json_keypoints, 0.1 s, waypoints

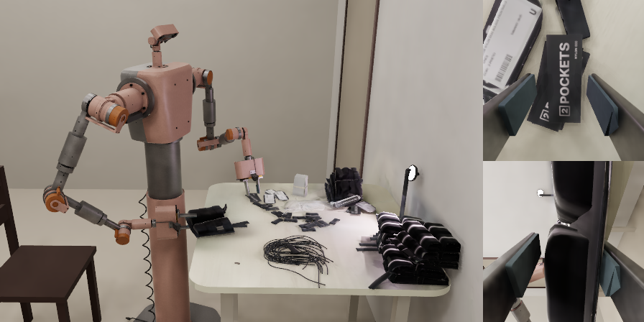R 214 -142 23, 89 46 0, 1 -1 -100, 43. L 361 205 34, 24 -23 -94, -69 -72 0, 49. Camera 990 -1676 917, -32 88 -34, 94 34 0
{"right": {"points": [107.2, -197.9, 22.7, 213.5, -142.3, 54.4, 213.8, -142.6, -8.5]}, "left": {"points": [332.5, 232.9, 146.6, 337.5, 180.1, 33.6, 384.9, 229.6, 33.4]}}

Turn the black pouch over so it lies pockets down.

{"right": {"points": [107.0, -197.3, 23.5, 213.7, -142.3, 42.9, 213.9, -142.7, 4.4]}, "left": {"points": [333.1, 234.4, 147.3, 339.1, 180.9, 34.6, 386.5, 231.2, 34.4]}}
